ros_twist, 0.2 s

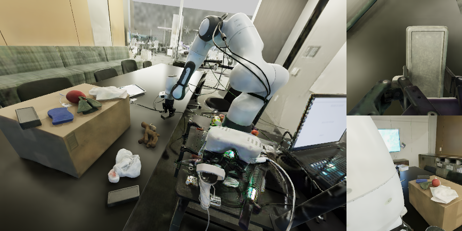R 428 -336 62, -1 -8 -100, -89 46 -3, 50. Camera 195 564 627, 17 -84 -52, -95 -29 15

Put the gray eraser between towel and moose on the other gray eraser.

twist: {linear: {x: -0.046, y: 0.216, z: 0.055}, angular: {x: 0.02, y: 0.00, z: -0.15}}
gripper: {position: 0.010}
